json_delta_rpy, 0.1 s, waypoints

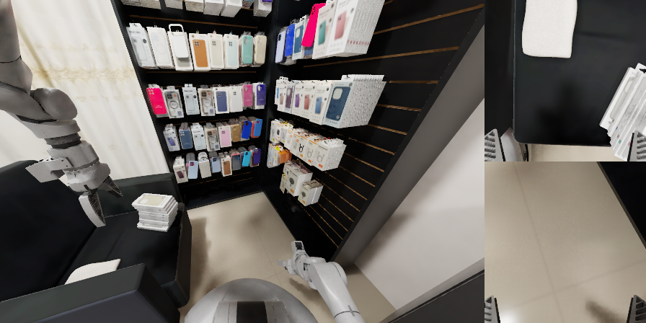R 420 -229 -168, 48 0 -88, -1 -100 -1, 119. L 375 485 315, 0 0 -100, 95 31 0, 119. Base. Head 0 30. Camera 38 24 692, 87 0 -50, 0 -100 -1

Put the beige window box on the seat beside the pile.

{"right": {"position": {"x": 0.0, "y": 0.0, "z": -0.1}}, "left": {"position": {"x": -0.2, "y": 1.1, "z": -0.6}, "rotation": {"roll": -0.1, "pitch": 0.1, "yaw": 0.4}}, "base": {"forward": 15.5, "left": -1.0, "turn_left": 0.0}, "head": {"pan": 0.1, "tilt": 0.0}}
